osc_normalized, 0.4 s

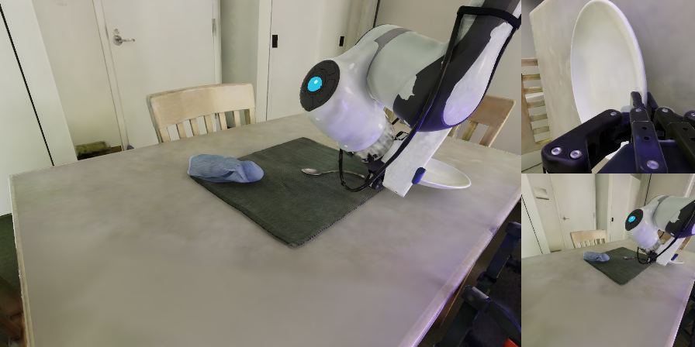R 401 -77 52, -11 -80 -59, 10 58 -81, 7. Camera 190 508 322, 67 -58 -47, -64 -77 4

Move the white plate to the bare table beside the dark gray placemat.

[-0.001, 0.001, -0.001, 0.001, 0.003, 0.002, 1.00]
